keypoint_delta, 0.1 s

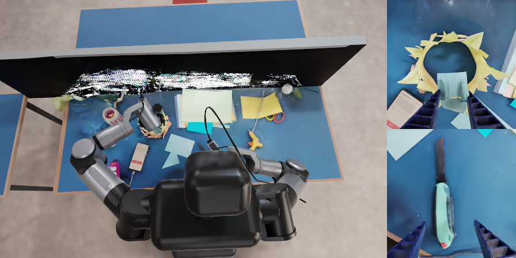R 118 1122 173, -17 96 22, 81 1 58, 71. L -226 1081 374, -12 95 28, 92 0 40, 39. Camera 1209, -1 96 29, 100 1 0

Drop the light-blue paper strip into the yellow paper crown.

R499509494504500503496499498 L501510501465500484537500515
